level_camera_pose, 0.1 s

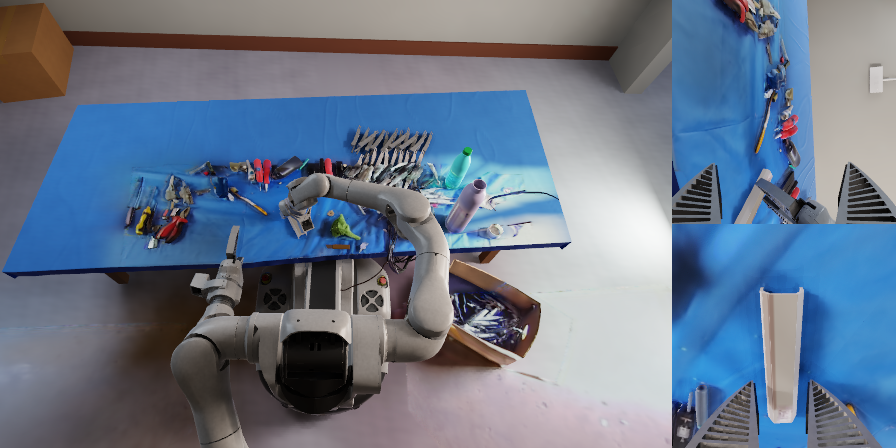R -139 1253 733, -19 91 36, -89 0 -46, 51. L -286 1119 538, -1 39 92, 3 -92 38, 119. Camera 1279, 2 88 48, 100 -2 0
R465813433481591536411500454051 L429780385499539592503408538119

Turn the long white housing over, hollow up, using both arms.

R465814433481592536411500454052
